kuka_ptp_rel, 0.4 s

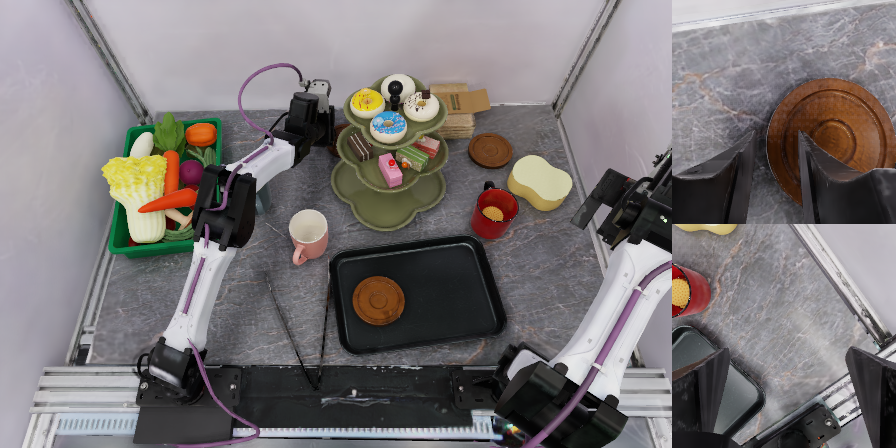R joints -37 60 70 -58 0 0, 206 -455 253, 54 -38 -75, -58 -81 -1, 92. L joints -21 153 125 -3 -1 -10, 642 52 28, 81 -28 -52, -25 -96 14, 31. Camera -167 -26 940, 50 5 -86, 2 -100 -5

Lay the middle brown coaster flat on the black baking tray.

R: GRIP(92.5)
L: GRIP(31.6)
